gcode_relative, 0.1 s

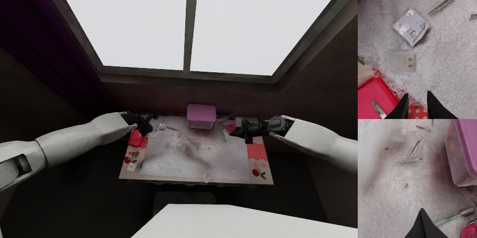R 437 -209 192, 12 65 -75, 98 -18 1, 0. L 507 231 77, 19 -29 -94, -77 -64 4, 19. Base. Head 0 62. Camera 160 60 878, 47 0 -88, 1 -100 1

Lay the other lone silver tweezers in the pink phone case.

T2 G91 G1 X0.0 Y-9.7 Z-0.8 A-0.5 B0.1 C-4.0 S20.4
